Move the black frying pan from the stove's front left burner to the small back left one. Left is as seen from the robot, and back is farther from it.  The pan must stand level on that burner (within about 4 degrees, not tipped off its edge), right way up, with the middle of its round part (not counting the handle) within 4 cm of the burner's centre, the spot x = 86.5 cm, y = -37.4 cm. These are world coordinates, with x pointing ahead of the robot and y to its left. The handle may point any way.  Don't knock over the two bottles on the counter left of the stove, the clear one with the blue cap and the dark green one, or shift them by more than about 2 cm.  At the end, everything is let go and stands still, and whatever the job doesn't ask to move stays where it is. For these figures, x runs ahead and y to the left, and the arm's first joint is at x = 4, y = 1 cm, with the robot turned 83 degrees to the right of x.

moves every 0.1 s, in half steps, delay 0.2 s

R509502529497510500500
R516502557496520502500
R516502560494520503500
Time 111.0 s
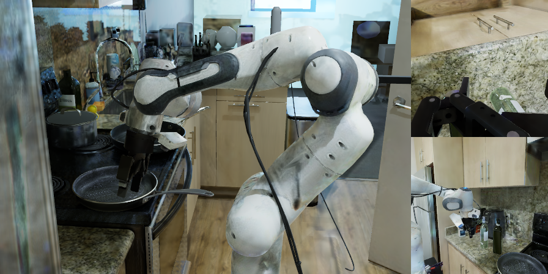C519 R451643540479595475478471407088e566554494

R518500576494526503494
R517500585494530503494
R518500597492532503500
R520500604492536503493
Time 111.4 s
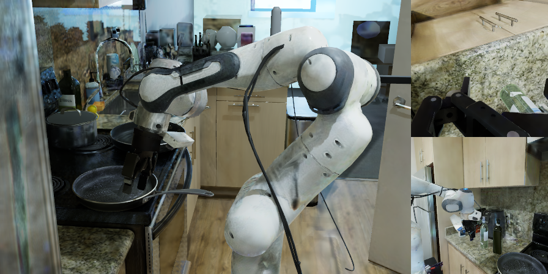C519 R455643549475594475469468411081e565554494

R520500607492536503493
R518500605492536503494
R518502605490538502492
R518502605490538502492
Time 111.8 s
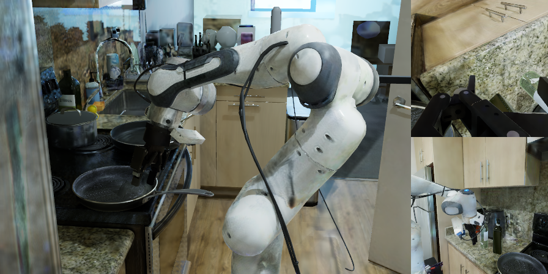C519 R459644563470592476456464418074e562552496

R518502605490538502493
R518502608492538503493
R520502609492538503493
R520502609490538502495
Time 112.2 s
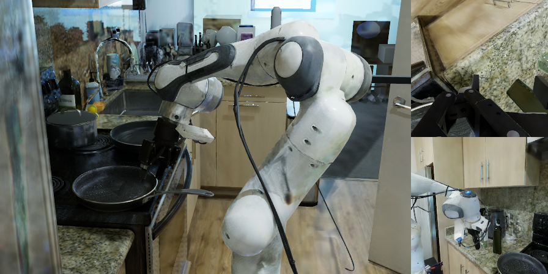C519 R463645576464590477443459429064e556550499

R521502611490536502493
R521502611492536500492
R520502609492536500495
R519502611492534500492
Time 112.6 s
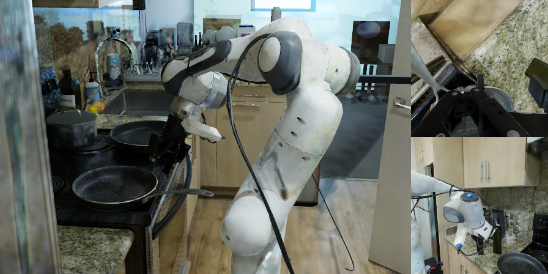C519 R467645590458588480432455442051e550549503

R519504611492534500492
R520504609492534500495
R518508608492532500496
R518510608492530500500
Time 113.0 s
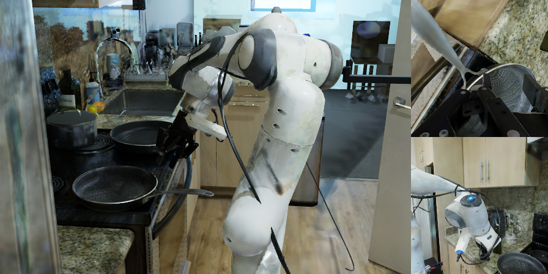C519 R471646605453587484423451458043e540547509

R517512607492528500500
R510522600493526499500
R505530588494522497500
R501536574496518496500
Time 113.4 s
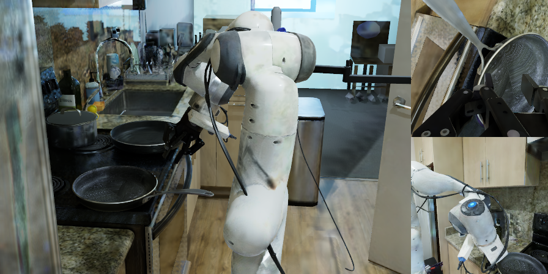C519 R473648619448584489419447475039e526548515

R500532562496514496500
R501524550497510497500
R499518537497506500500
R493514526
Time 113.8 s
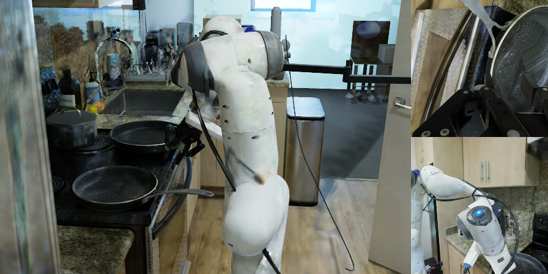C519 R473653627448585492416448485039e513551520

R491512519499502501500
R489510515
R488510513499502504500
R487510515
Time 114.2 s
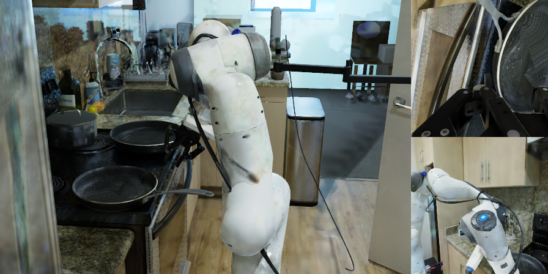C519 R472656629449586492415449487039e508553523

R491508516
R495502514
R496498513
R496494513
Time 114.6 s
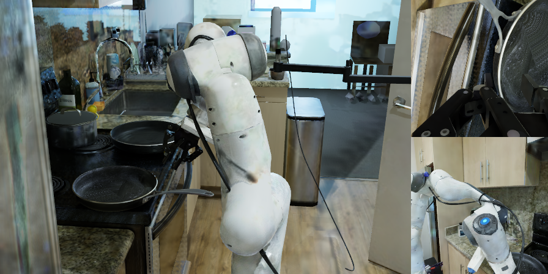C519 R471659629449585492415448489039e506554523

R495492512
R496492510
R498494509
R499498504
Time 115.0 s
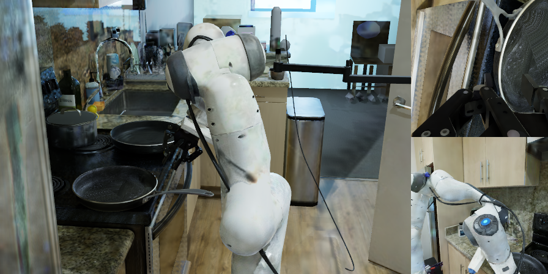C519 R471658630448585493416448488039e505554524

hold
hold
hold
hold
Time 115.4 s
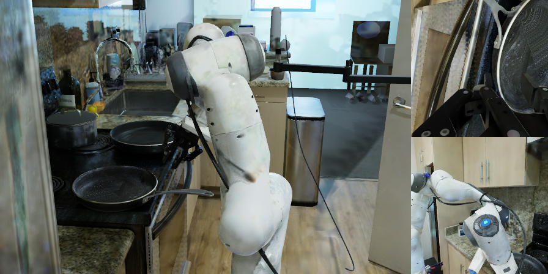C519 R471658631447585492416447488039e505554525

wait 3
R489516503
R478536507
R467556510
R463572515
